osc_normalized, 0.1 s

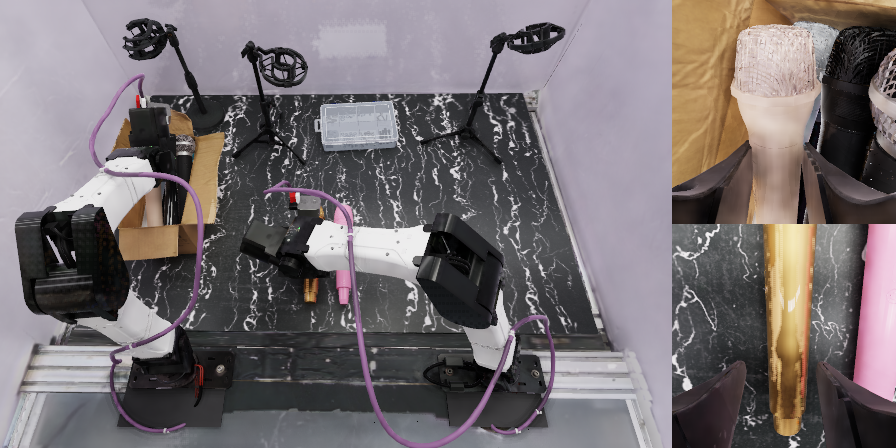R 208 61 56, 54 -2 -84, -1 -100 2, 51. L 405 414 122, 59 48 -65, 28 -87 -40, 34. Camera -131 -17 834, 49 2 -87, 1 -100 -2

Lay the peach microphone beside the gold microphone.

[0.016, -0.056, 0.074, -0.005, -0.016, 0.052, -0.44, 0.005, -0.035, 0.086, 0.008, -0.005, -0.004, 1.00]
